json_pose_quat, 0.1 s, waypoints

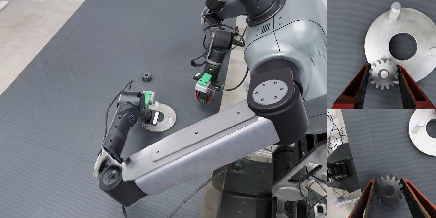R 154 -98 68, 12 41 -91, 96 -27 1, 42. L 343 33 22, -1 -42 -91, -100 1 0, 42. Camera 122 614 829, 17 -62 -77, -97 -26 0
{"right": {"position": [0.154, -0.098, 0.068], "rotation": [0.129, -0.776, -0.592, -0.175], "gripper": 0.042}, "left": {"position": [0.343, 0.033, 0.022], "rotation": [0.153, 0.688, -0.694, 0.148], "gripper": 0.042}}

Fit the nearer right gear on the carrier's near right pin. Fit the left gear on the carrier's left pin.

{"right": {"position": [0.153, -0.099, 0.067], "rotation": [0.131, -0.777, -0.590, -0.174], "gripper": 0.020}, "left": {"position": [0.344, 0.031, 0.019], "rotation": [0.151, 0.688, -0.693, 0.150], "gripper": 0.021}}
